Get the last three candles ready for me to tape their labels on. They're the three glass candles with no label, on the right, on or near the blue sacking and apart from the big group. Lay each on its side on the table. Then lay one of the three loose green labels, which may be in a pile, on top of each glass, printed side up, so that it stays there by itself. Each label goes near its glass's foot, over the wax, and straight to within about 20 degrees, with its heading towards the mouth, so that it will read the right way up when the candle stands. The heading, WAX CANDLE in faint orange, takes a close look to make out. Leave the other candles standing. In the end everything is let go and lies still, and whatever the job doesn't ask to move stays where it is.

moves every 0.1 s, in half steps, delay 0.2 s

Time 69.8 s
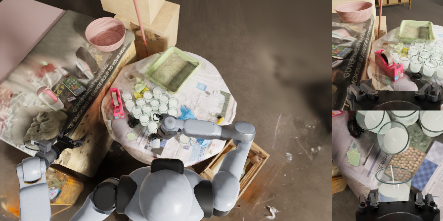C565 R486817345472596498595528513063e595740331 L392761345531558575591503460090e392732201

R478516498494504496490
R477516496494504496490e465528505
R476518494494504496490e465530503
R473514496494506496490
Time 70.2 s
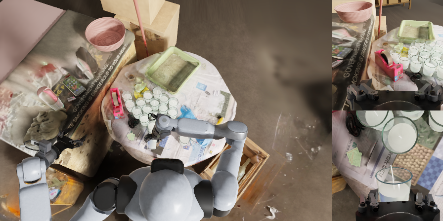C565 R481821345475597495596525510063e588745333 L392761345531558575591503460090e392732201

R478512500494506496490
R481512496495504498490
R486514497497502497490
R485512495497502497490
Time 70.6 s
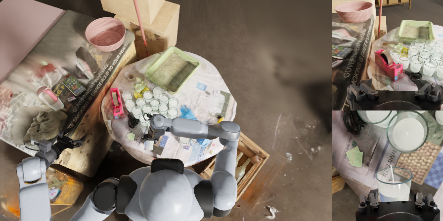C565 R477824344477597492597523505063e582748334 L392761345531558575591503460090e392732201

R486510497497504497490e478520498
R488508496497502497490e479522495
R486506497496502500490
R487504501
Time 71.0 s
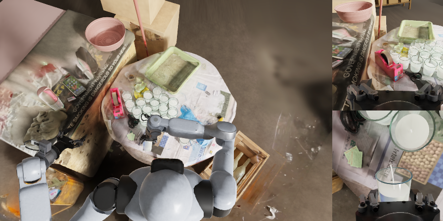C565 R474826343480597490598520503063e578751334 L392761345531558575591503460090e392732201

R492502501497502499490
R491502499
R490502497
R492504497499502498490
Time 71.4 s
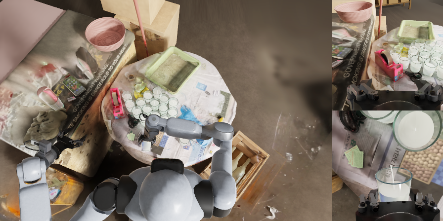C565 R473827343480597489598520502063e576752334 L392761345531558575591503460090e392732201

R490504497
R491504499497500499490
R493504498497502499490
R493504498
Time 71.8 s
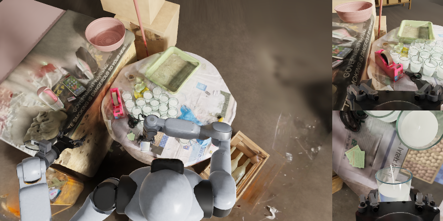C565 R471828343481598488598519501063e573753334 L392761345531558575591503460090e392732201

R490504497497500499490
R490506497497502497490e484512498
R492506497e486512497
R490504497
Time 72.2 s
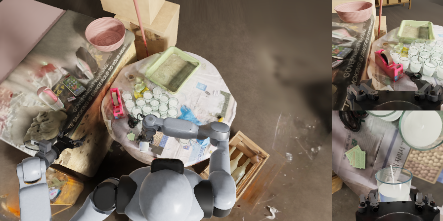C565 R470829342483598487599517500063e571753334 L392761345531558575591503460090e392732201

R494500500
R496498500
R496498500
R496498500
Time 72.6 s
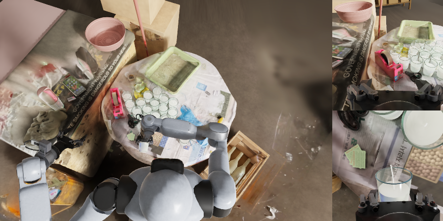C565 R469830342483598487599517499063e570755334 L392761345531558575591503460090e392732201

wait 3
R500504500
R500506500
R500506500
R502506499
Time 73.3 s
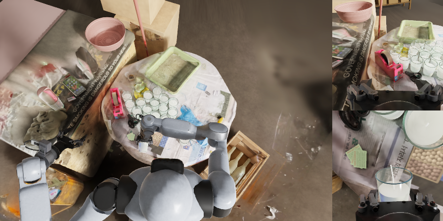C565 R469830342483598487598517499063e570755334 L392761345531558575591503460090e392732201

R502506499
R502506499
R502504499
R502504499
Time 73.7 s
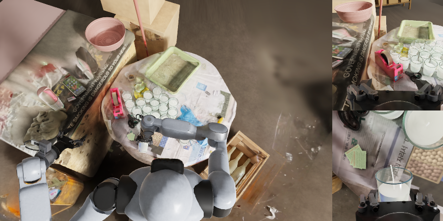C565 R469831342483598487598517499063e570755334 L392761345531558575591503460090e392732201

R502506499
R500506500
R500504500
R500504500
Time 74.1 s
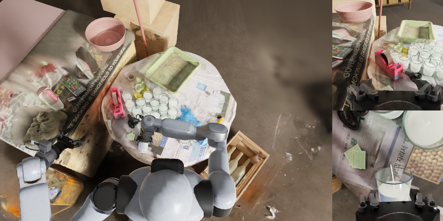C565 R469832342483598487599517499063e569755334 L392761345531558575591503460090e392732201

R500504500
R500506500
R500506500
R499504498
